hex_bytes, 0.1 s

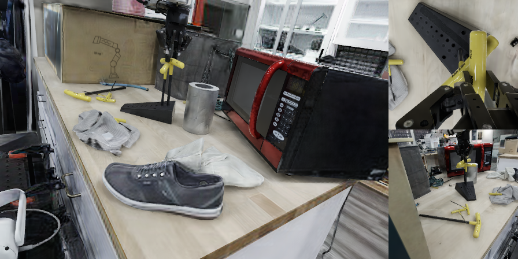R -66 96 861, -3 100 -1, 79 3 61, 25. Camera 306, 6 37 93, 99 -17 0

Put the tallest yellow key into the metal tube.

8007FE7FC800800800B70
